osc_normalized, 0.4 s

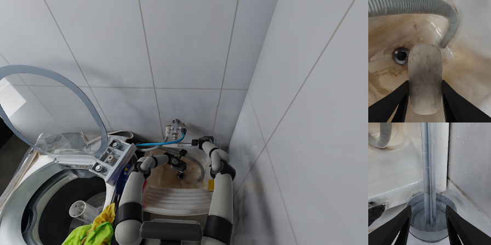R 589 -187 84, 35 -22 -91, 92 -9 38, 45. L 489 -3 -44, 21 -37 -91, -50 -84 22, 41. Camera -91 -49 1108, 66 4 -75, 4 -100 -1

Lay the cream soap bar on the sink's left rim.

[0.054, -0.030, -0.113, 0.002, 0.000, 0.004, -0.02, -0.053, 0.285, 0.080, 0.108, -0.034, 0.067, 0.34]
